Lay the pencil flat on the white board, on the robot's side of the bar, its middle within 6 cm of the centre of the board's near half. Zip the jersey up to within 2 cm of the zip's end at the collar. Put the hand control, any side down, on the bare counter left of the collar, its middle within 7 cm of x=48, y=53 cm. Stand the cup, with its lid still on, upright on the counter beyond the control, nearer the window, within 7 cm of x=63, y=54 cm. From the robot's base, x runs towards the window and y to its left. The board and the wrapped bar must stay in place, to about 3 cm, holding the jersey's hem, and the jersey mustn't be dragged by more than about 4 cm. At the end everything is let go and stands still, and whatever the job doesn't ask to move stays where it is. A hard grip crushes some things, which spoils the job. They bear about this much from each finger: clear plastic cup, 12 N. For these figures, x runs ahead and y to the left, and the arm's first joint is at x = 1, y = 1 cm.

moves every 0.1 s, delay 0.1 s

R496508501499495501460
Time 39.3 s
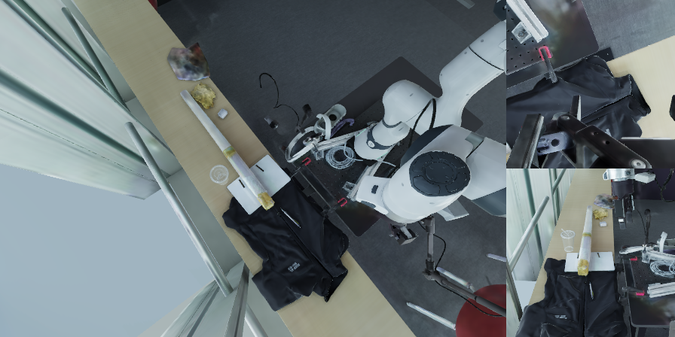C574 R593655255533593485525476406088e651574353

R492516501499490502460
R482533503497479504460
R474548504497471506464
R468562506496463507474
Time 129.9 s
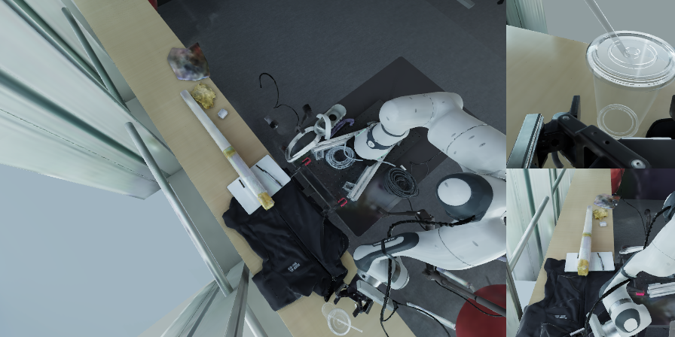C574 R595751163453540422414499551088e645628271

R529434557522495487500
R528442553520495489500
R526450548517495491500
R522464539513495494500
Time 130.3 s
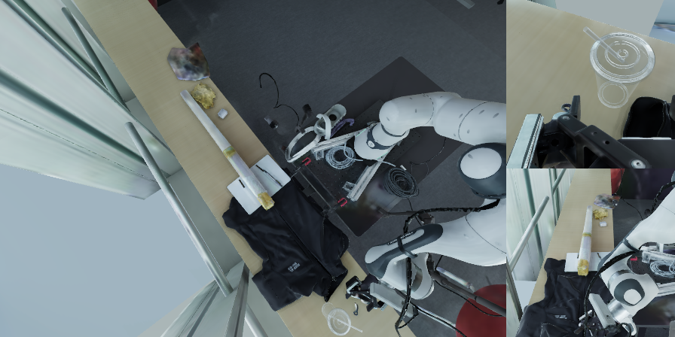C574 R601734174463562431412500548088e643609280

R518475531509496496500
R513486522505498498500e496480517
R509493517503499500500e496486513
R506496514
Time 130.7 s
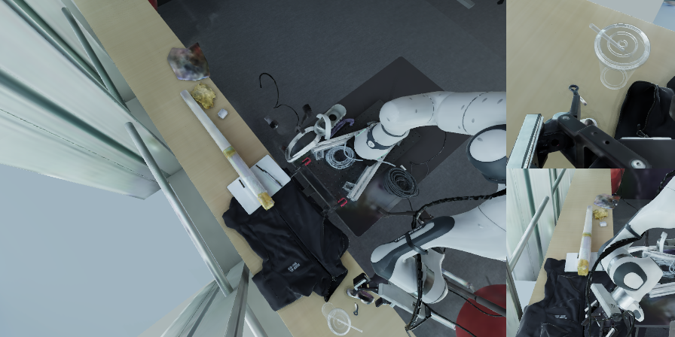C574 R605727180468570436411500545088e642602286

R504496512
R503494510
R503493509
R502493508
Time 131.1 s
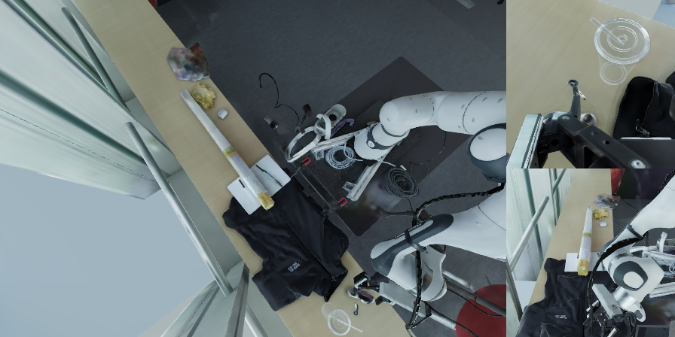C574 R606727182468571437411499545088e642601286

R502494506
R500496503
R499498500
R498500499
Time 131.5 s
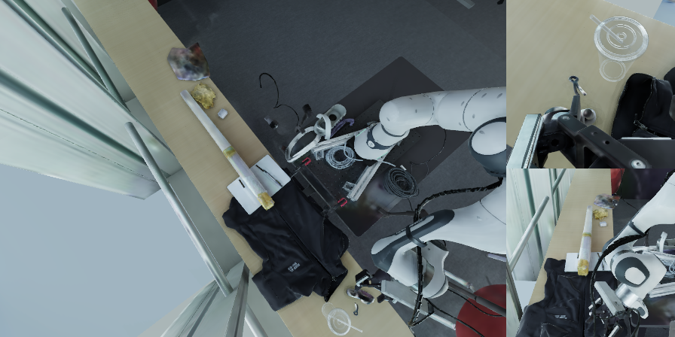C574 R607726184469571437410500544088e642599288

R499502498
R500502498
R500502498
R500502498
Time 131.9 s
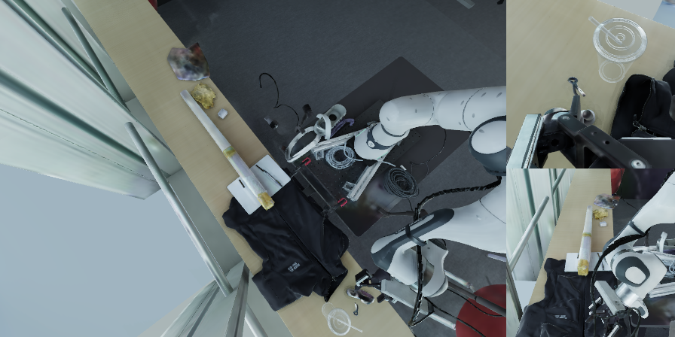C574 R607725184468571437411499545088e641598289

R499502498
R499502498
R499502498
R500502498
R499502498
R500502498
R500502498
R500501498
R500501498
R500500498
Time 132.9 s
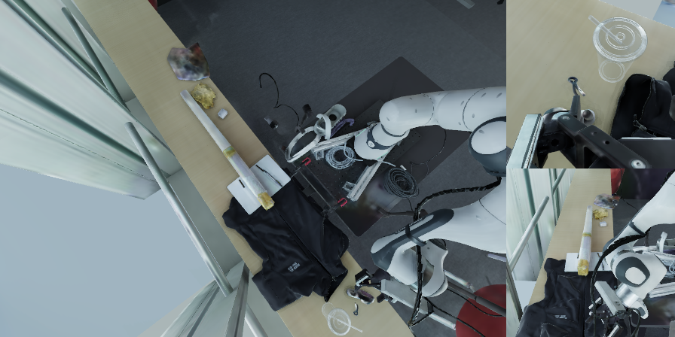C574 R607726184468571437411499545088e641598288

hold
hold
hold
hold
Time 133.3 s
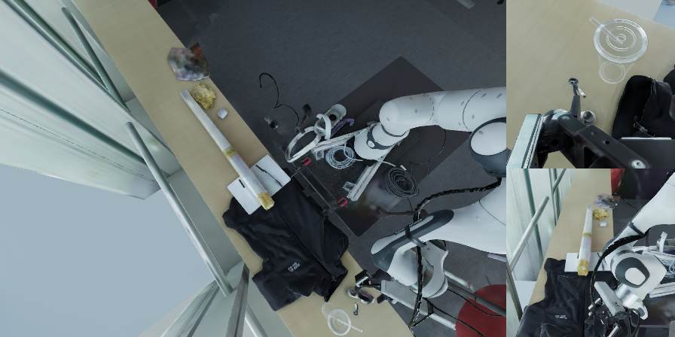C574 R607726183468571437411499545088e642599288

done
